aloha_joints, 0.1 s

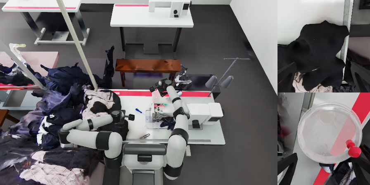R joints -52 13 -37 -50 -41 -3 -83, 594 -152 184, -2 -1 -100, 94 35 -3, 89. L joints -53 72 -75 -142 -8 57 -58, 297 174 212, -1 -1 -100, -100 2 1, 89. Camera -129 19 1349, 52 2 -85, 3 -100 0
[-0.932, 1.259, -1.315, -2.474, -0.134, 1.003, -1.006, 0.99, -0.912, 0.232, -0.652, -0.880, -0.723, -0.057, -1.449, 0.99]

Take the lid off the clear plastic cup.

[-0.932, 1.259, -1.315, -2.474, -0.134, 1.003, -1.006, 0.99, -0.910, 0.245, -0.652, -0.902, -0.714, -0.054, -1.432, 0.99]
